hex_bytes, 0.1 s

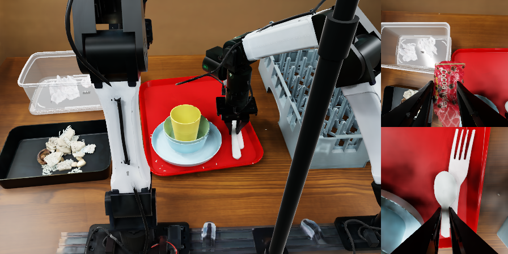R 119 602 663, 2 100 -1, 100 -2 -1, 17. L -160 425 780, -20 87 45, 97 12 20, 42. Camera 626, 0 67 75, 100 0 0

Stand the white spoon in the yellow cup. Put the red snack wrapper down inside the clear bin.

7FF7FA7A481C8147DAFFF8B272688F7FD8487F1ADF
